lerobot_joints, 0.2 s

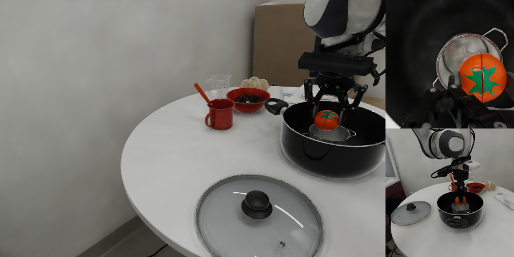R joints -2 24 -13 -123 7 145 45, 545 -145 105, -2 2 -100, 91 42 -1, 54. Camera 141 382 418, 82 -31 -49, -39 -92 -7
{"j1.pos": -2.4, "j2.pos": 24.2, "j3.pos": -12.6, "j4.pos": -123.0, "j5.pos": 7.3, "j6.pos": 145.3, "j7.pos": 45.1, "grip.pos": 64}

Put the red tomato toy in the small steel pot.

{"j1.pos": -1.7, "j2.pos": 21.3, "j3.pos": -13.2, "j4.pos": -127.3, "j5.pos": 6.4, "j6.pos": 148.4, "j7.pos": 45.1, "grip.pos": 17}
